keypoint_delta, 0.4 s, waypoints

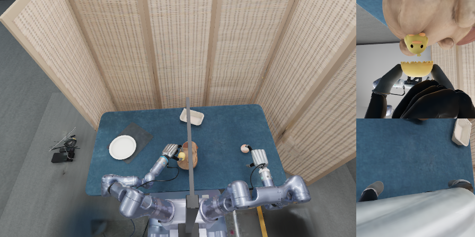R 399 1190 509, -50 77 41, 3 -46 89, 102, tips -9 66 143, -14 158 146, -23 84 86, -35 87 69, -52 89 61. L -11 1250 546, 90 41 -12, 14 -2 99, 40, tips 28 97 117, 49 131 138, 41 86 80, 48 89 59, 62 90 47. Camera 1427, -2 83 56, 100 3 0

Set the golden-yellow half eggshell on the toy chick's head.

L505506502496499458507498538t500500500
